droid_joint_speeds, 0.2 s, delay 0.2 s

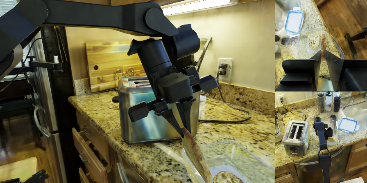R joints -13 129 125 -73 24 102, 458 -175 146, 12 -44 -89, -86 40 -31, 10. Camera 202 -380 333, 54 78 -30, 82 -58 -3

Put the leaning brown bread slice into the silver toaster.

[0.00, 0.01, 0.01, 0.00, 0.00, 0.00, 0.88]
